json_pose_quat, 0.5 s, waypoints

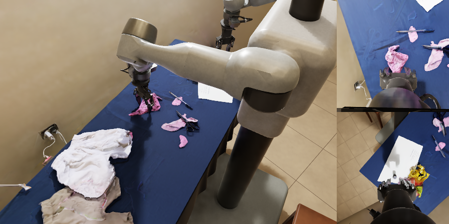R 312 -421 103, 0 -1 -100, 71 71 -1, 40. L 505 40 9, 0 1 -100, -96 26 0, 76. Camera -29 694 935, 34 -56 -75, -85 -52 0
{"right": {"position": [0.312, -0.421, 0.103], "rotation": [0.000, -0.382, -0.924, 0.005], "gripper": 0.040}, "left": {"position": [0.505, 0.040, 0.009], "rotation": [0.002, -0.606, 0.795, 0.002], "gripper": 0.076}}

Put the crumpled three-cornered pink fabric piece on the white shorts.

{"right": {"gripper": 0.041}, "left": {"position": [0.507, 0.039, 0.011], "rotation": [0.002, -0.607, 0.795, 0.000], "gripper": 0.059}}
